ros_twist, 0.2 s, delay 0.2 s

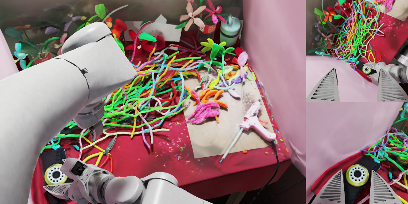R 459 281 21, 48 62 -62, 79 -61 0, 79. L 483 173 309, 34 19 -92, -78 -50 -39, 119. Camera 43 75 1053, 51 -8 -86, -16 -99 0

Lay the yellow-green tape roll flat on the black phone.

right_twist: {linear: {x: -0.027, y: -0.074, z: 0.117}, angular: {x: 0.04, y: -0.13, z: -0.22}}
right_gripper: {position: 0.080}
left_twist: {linear: {x: 0.026, y: 0.014, z: -0.168}, angular: {x: 0.22, y: 0.51, z: -0.10}}
left_gripper: {position: 0.073}
